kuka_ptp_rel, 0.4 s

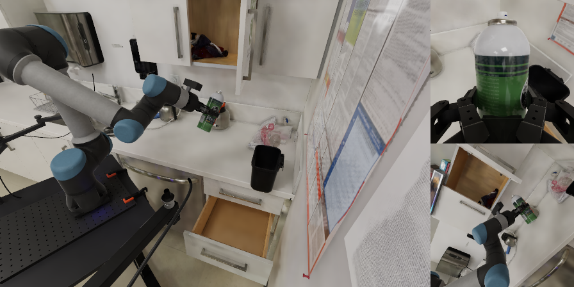R joints -228 -95 127 -170 -59 -30, 540 -207 379, 81 -12 -57, -10 -99 7, 60. Camera 15 -805 770, 55 60 -57, 74 -67 0

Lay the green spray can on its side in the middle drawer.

PTP_REL {A1 -7.03, A2 -4.79, A3 11.67, A4 3.86, A5 0.13, A6 -7.96}
GRIP(19.5)
